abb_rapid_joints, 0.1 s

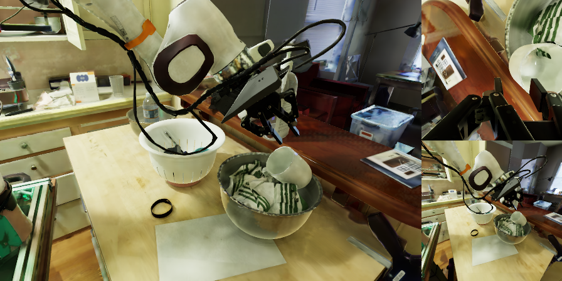R joints 21 10 -41 -128 -9 178 -58, 657 -227 255, 61 -31 -73, -54 52 -67, 38. Camera 278 -590 494, 40 79 -47, 90 -43 4
MoveAbsJ [21.2,9.9,-41.3,-128.4,-9.4,178.4,-58.1], vmax, fine, tool0;
g_MoveTo 37.7;

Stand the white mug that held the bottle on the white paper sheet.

MoveAbsJ [26.9,11.0,-48.6,-134.9,-18.5,191.0,-57.1], vmax, fine, tool0;
g_MoveTo 45.7;
